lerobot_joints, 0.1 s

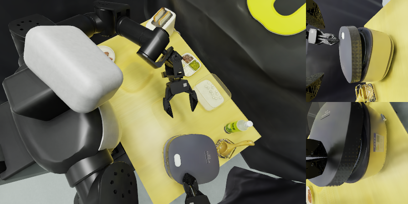R joints -43 -123 89 -121 138 18 -37, 212 -391 251, 25 57 -78, -92 39 -1, 0. L joints -66 30 -71 -109 -128 -40 38, 334 -165 330, -24 -82 -53, 97 -24 -8, 92. Camera 153 -200 979, 15 24 -96, 85 -53 0
{"right_j1.pos": -43.1, "right_j2.pos": -122.7, "right_j3.pos": 88.9, "right_j4.pos": -121.3, "right_j5.pos": 138.2, "right_j6.pos": 17.9, "right_j7.pos": -36.6, "right_grip.pos": 0, "left_j1.pos": -65.7, "left_j2.pos": 29.6, "left_j3.pos": -70.9, "left_j4.pos": -108.7, "left_j5.pos": -127.8, "left_j6.pos": -40.3, "left_j7.pos": 37.6, "left_grip.pos": 100}

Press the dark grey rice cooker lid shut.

{"right_j1.pos": -42.8, "right_j2.pos": -122.3, "right_j3.pos": 89.4, "right_j4.pos": -121.0, "right_j5.pos": 139.0, "right_j6.pos": 18.1, "right_j7.pos": -36.6, "right_grip.pos": 0, "left_j1.pos": -65.7, "left_j2.pos": 29.6, "left_j3.pos": -70.9, "left_j4.pos": -108.7, "left_j5.pos": -127.8, "left_j6.pos": -40.3, "left_j7.pos": 37.6, "left_grip.pos": 100}
